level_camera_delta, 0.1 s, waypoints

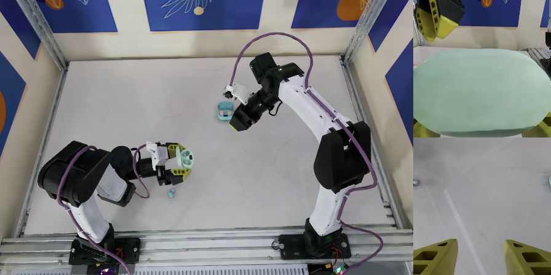R 77 795 522, -54 84 0, 43 28 86, 38. L -72 827 404, 98 1 18, 18 -1 -98, 58. Camera 959, -1 86 51, 100 2 0

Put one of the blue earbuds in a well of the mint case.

R554528502485523487499 L500500500500501499491
